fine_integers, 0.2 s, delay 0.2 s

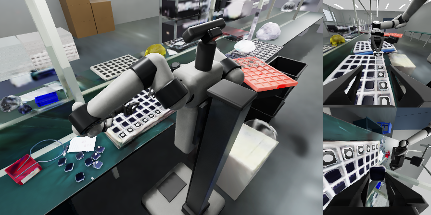R 339 -41 189, -3 88 -48, -7 48 88, 37. L 344 79 210, 0 -100 -6, -100 0 0, 67. Camera -308 476 791, 56 -52 -64, -68 -73 0
33931,-4076,18854,-1201,26946,15949,3679,34391,7875,21005,12563,-12542,11816,6668

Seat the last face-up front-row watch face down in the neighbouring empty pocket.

34077,-689,19940,-632,24962,19042,0,34352,6510,20968,12175,-12163,12022,6849
